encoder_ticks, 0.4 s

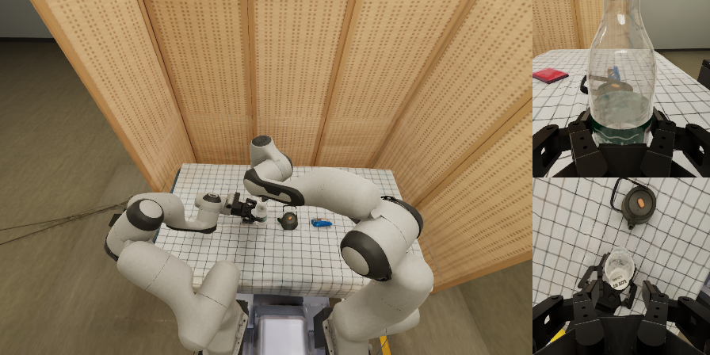R joints 14 10 27 -110 -5 119 66, 458 130 283, 0 0 -100, -92 -38 0, 50. L joints 72 54 -56 -132 -34 128 94, 458 139 101, -3 -97 -26, -100 3 0, 58. Camera -127 75 1153, 62 4 -79, 7 -100 0
2206,2165,2359,801,1991,3398,2795,50,2865,2661,1415,551,1663,3509,3121,58

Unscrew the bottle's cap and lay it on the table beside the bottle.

2211,2175,2360,811,1979,3396,2805,50,2865,2661,1415,551,1663,3509,3121,17
